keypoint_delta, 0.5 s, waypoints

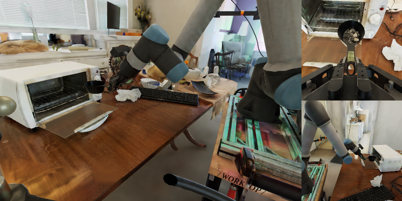R -149 220 609, -60 75 28, 42 0 91, 19. Camera 374, 2 41 91, 100 -4 0

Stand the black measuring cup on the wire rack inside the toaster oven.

R493494503505500505486499472
